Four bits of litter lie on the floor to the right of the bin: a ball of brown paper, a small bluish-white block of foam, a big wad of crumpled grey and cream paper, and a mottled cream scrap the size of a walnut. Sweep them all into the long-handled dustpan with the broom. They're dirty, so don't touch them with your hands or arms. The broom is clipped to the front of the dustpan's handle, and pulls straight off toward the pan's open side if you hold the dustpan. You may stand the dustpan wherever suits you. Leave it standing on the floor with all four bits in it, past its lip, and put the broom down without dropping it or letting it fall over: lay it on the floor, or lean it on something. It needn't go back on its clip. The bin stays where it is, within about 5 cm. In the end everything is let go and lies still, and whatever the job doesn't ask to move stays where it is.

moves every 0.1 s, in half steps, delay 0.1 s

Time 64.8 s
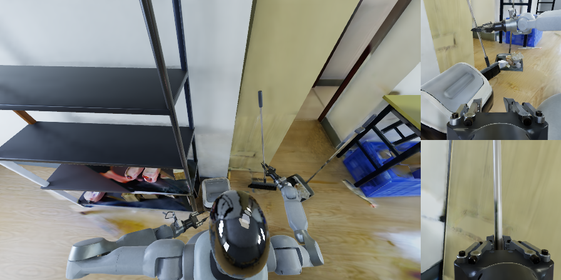C549 R604781427457515589588484545013e626757270 L495783329578541548553500415038e376693262

R501526516490492500490
R499522515494496501490
R501520514
R499520515
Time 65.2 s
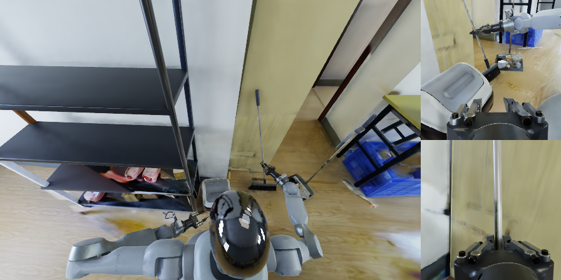C549 R604785431453520586586487550013e626755277 L495783329578541548553500415038e376693262

R499520515
R500512508498500500540
R498506502498500500540
R498504498498498500540
